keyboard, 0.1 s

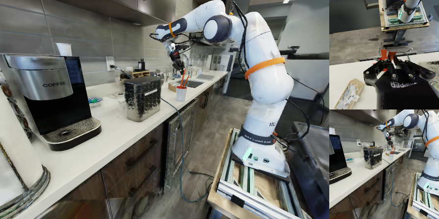R 145 121 982, 48 83 -30, -62 8 -78, 17. Camera 354, 2 40 91, 100 -5 0

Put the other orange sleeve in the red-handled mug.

> f3 w1 x17
